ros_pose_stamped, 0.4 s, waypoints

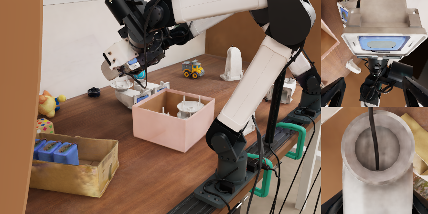R 423 195 215, 13 96 -24, -60 -12 -79, 63. L 326 189 277, 65 -64 -41, 61 12 78, 69. Camera -289 807 480, 61 -69 -40, -75 -66 -1
right_pose: {position: {x: 0.4230, y: 0.1946, z: 0.2146}, orientation: {x: -0.732, y: 0.289, z: 0.147, w: 0.599}}
right_gripper: {position: 0.0628}
left_pose: {position: {x: 0.3257, y: 0.1885, z: 0.2768}, orientation: {x: 0.658, y: 0.522, z: 0.068, w: 0.539}}
left_gripper: {position: 0.0694}

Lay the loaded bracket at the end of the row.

right_pose: {position: {x: 0.4231, y: 0.1946, z: 0.2146}, orientation: {x: -0.732, y: 0.289, z: 0.147, w: 0.599}}
right_gripper: {position: 0.0214}
left_pose: {position: {x: 0.3226, y: 0.1909, z: 0.2896}, orientation: {x: 0.659, y: 0.508, z: 0.078, w: 0.549}}
left_gripper: {position: 0.0696}
